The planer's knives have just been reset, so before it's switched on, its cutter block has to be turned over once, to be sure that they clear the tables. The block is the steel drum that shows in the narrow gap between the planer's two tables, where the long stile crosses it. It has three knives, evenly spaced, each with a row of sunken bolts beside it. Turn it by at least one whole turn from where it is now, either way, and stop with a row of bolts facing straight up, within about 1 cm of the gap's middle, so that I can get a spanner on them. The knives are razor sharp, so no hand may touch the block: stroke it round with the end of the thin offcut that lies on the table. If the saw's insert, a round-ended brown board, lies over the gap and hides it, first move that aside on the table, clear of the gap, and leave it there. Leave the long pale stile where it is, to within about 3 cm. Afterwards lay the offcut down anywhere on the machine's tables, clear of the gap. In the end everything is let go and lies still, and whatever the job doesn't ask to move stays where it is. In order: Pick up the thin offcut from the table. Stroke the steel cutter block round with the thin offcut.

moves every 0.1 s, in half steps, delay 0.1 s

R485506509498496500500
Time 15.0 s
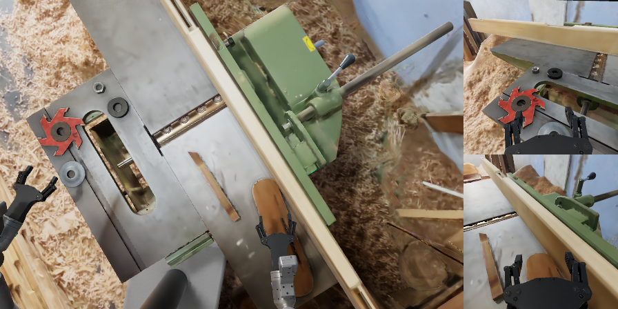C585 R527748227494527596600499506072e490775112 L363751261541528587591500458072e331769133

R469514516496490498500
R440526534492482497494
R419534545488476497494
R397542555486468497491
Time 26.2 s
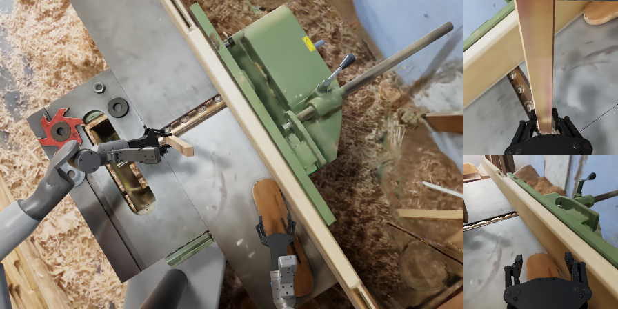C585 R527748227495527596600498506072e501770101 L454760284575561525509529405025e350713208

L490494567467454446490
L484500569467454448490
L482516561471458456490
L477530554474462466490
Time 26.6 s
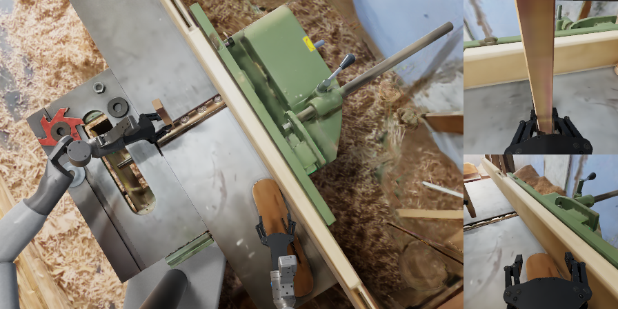C585 R527748227495527596600498506072e501770101 L453758298584537540545496411025e350726206

L482542533481476479490
L487546519489486489490
L495528508496494494490
L498512502
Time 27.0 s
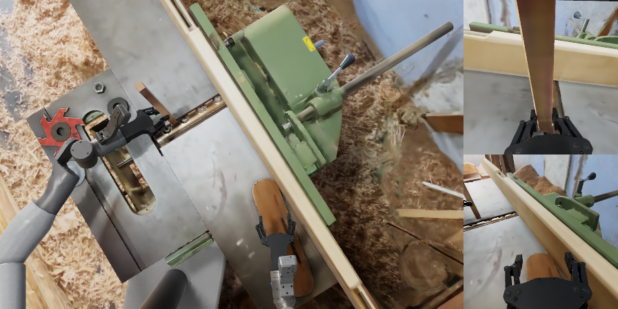C585 R527748227495527596600498506072e501770101 L450765304581531550557480420025e352733204

hold
hold
hold
L502504496
L507510492
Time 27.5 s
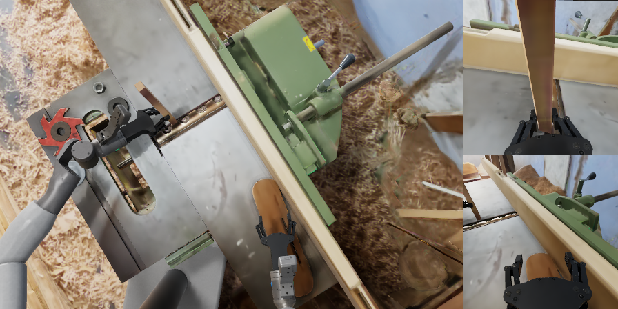C585 R527748227495527596600498506072e501770101 L450766304581531550557479420025e353733204

L505528488
L499540490
L497546486
L497542484
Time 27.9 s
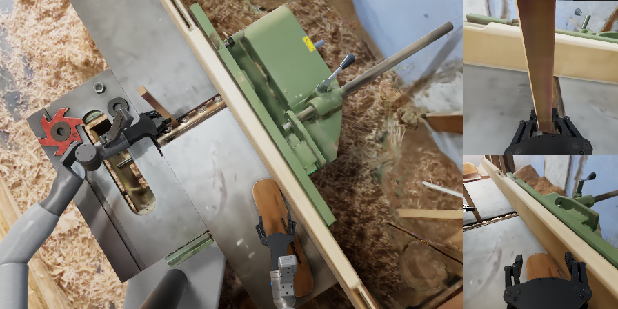C585 R527748227495527596600498506072e501770101 L450770303582529550556479420025e353735203

L501540478
L504538474494500504490
L508538467494502506490
L510538463494504506490
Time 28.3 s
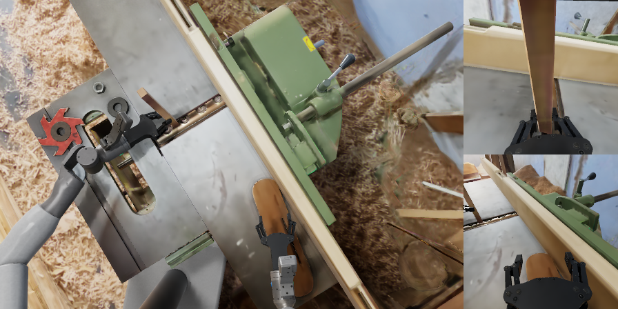C585 R527748227495527596600498506072e501770101 L451770302581526552557480421025e351737202

L512538463494502506490
L510536465494500506490
L512504473494502506490
L513468483494500504490
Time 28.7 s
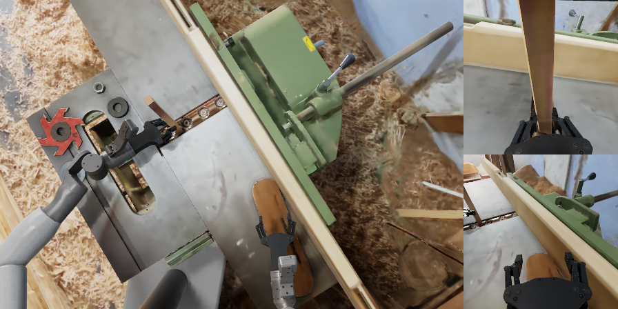C585 R527748227495527596600498506072e501770101 L454771296582528550557479420025e350738201

L491464523
L479474547
L464498558e529492510
L476520532e520508501
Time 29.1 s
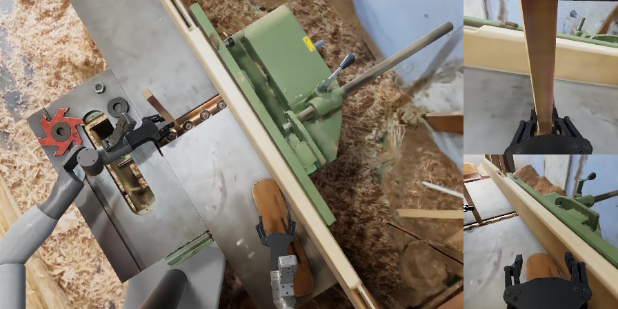C585 R527748227495527596600498506072e501770101 L452767300581530550556479420025e351736202

L492538504
L497548488
L497542484
L501538478
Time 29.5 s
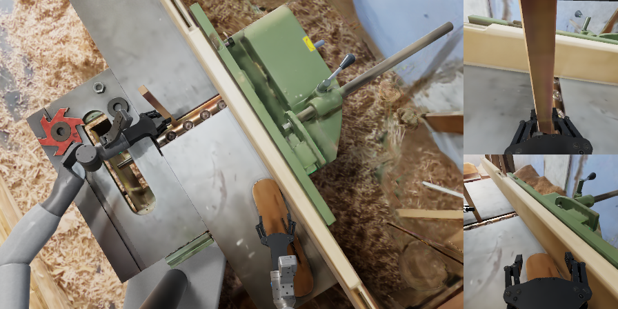C585 R527748227495527596600498506072e501770101 L450770303581528551557479420025e353738202

L506538472496502506490
L510538467494504506490
L512538465494504504490
L512538463494502506490
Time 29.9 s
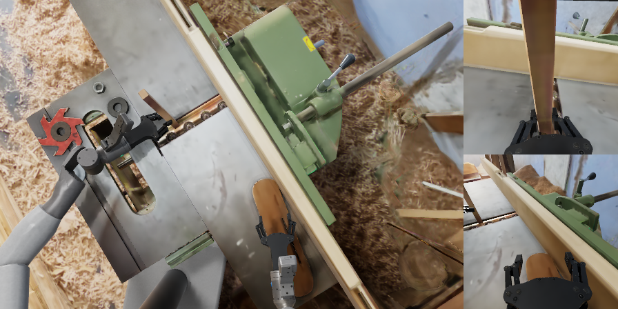C585 R527748227495527596600498506072e501770101 L451770300582526551557480420025e351739201

L510538465494500506490
L512504473494500506490
L513468483494500504490
L491464521
